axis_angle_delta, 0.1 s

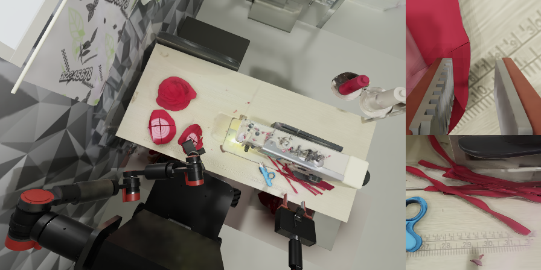R 316 -403 139, 78 1 -63, 0 -100 -1, 70. L 333 71 28, 7 7 -99, -66 -75 -10, 18. Camera 313 15 1044, 12 5 -99, 39 -92 0

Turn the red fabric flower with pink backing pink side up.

right position: 0.0 0.0 0.0
left gripper: 2.4
